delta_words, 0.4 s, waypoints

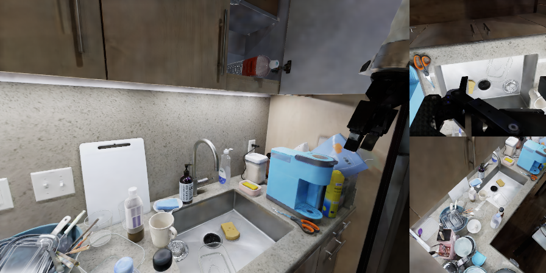R 356 100 364, -17 98 10, -87 -10 -49, 88. Camera 540, 1 21 98, 100 -3 0

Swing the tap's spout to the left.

R left 103 down 77 away 116 tipaway 11 ccw 1 tipleft 5
